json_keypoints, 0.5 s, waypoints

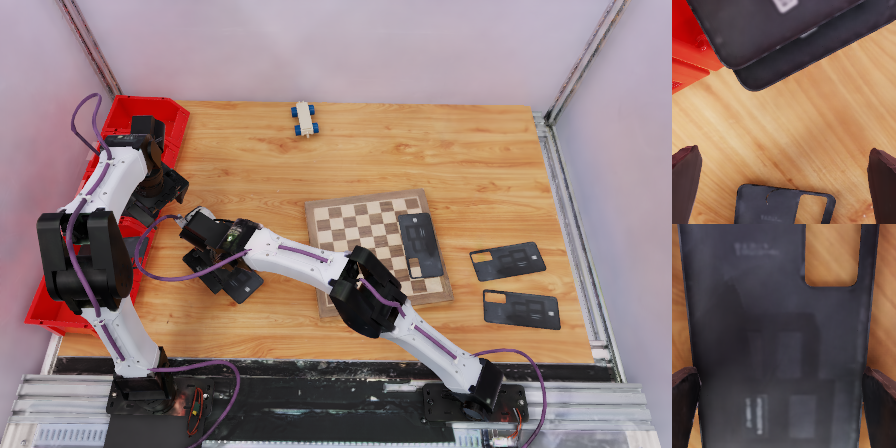R 266 206 19, 32 35 -88, 75 -66 1, 76. L 374 350 90, 18 29 -94, 84 -55 -1, 75. Camera -157 -26 992, 49 0 -87, 2 -100 1
{"right": {"points": [227.5, 163.8, 123.9, 230.6, 237.8, 18.0, 302.3, 174.2, 19.0]}, "left": {"points": [352.3, 314.9, 203.2, 413.8, 323.7, 90.1, 334.5, 375.4, 90.7]}}

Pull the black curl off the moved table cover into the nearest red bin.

{"right": {"points": [198.9, 129.3, 82.6, 215.2, 227.3, -4.2, 297.1, 154.9, -1.6]}, "left": {"points": [313.7, 306.0, 197.6, 372.4, 306.3, 90.7, 352.0, 344.5, 88.4]}}
